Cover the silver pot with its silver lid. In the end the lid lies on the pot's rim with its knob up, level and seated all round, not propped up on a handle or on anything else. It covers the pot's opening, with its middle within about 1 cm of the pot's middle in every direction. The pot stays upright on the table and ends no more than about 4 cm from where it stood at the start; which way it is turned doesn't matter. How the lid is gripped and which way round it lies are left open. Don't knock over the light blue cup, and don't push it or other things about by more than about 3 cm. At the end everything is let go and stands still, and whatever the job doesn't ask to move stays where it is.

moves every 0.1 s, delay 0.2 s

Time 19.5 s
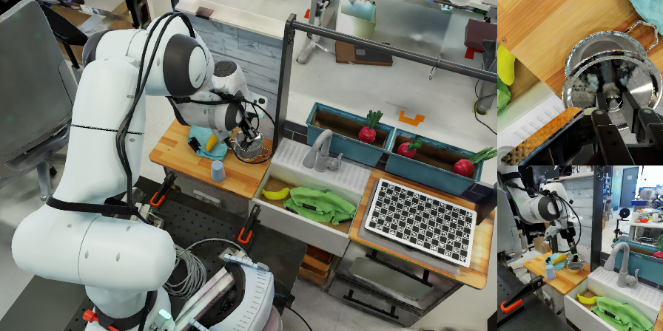C555 R501771465518598511452499588017e456624391

hold
hold
hold
hold
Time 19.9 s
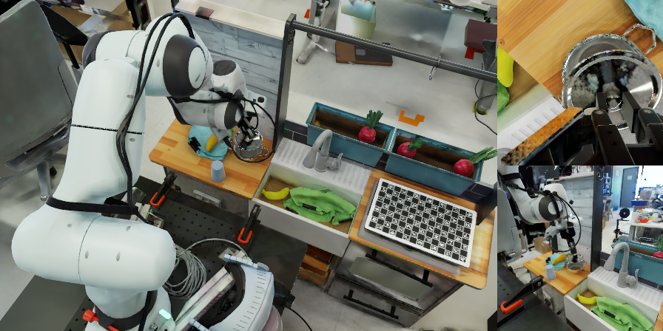C555 R501772466517598510452499588017e456624391

hold
hold
hold
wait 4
R500507499
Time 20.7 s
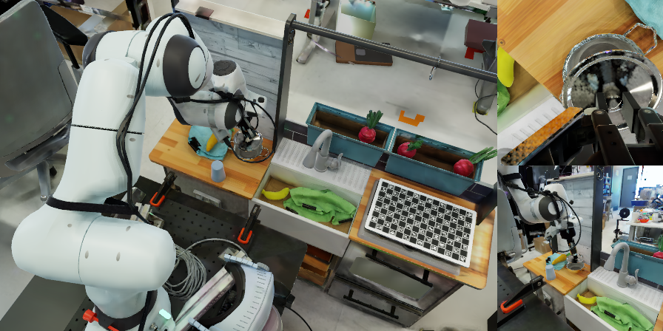C555 R501772466518598510452499588017e456625391

R500513499
R500514499
R501516500
R501516503
R501515504
R501514505
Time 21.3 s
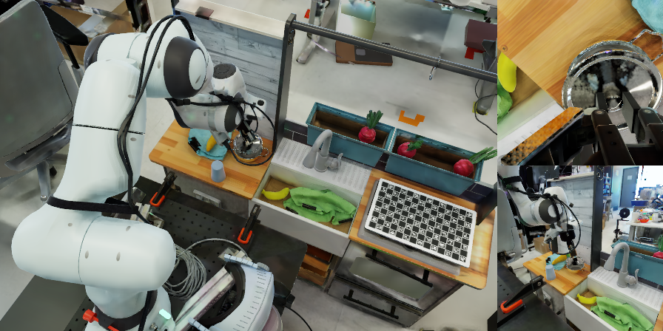C555 R501776464518598508452501588017e456627392

R501513505
R501512506
R501511506
R501510506
